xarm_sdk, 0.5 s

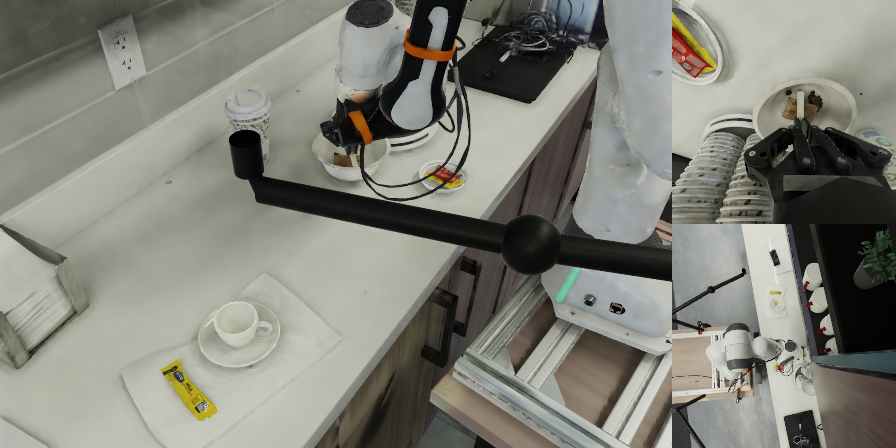R 500 -9 45, 26 -19 -95, 53 85 -3, 10. Camera -125 732 729, 49 -55 -68, -75 -66 -2
arm.set_servo_cartesian([500.5, -8.6, 45.2, -178.3, 18.5, 148.5])
arm.set_gripper_position(100)

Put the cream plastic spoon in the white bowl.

arm.set_servo_cartesian([500.4, -8.3, 44.8, -178.2, 18.5, 148.7])
arm.set_gripper_position(485)
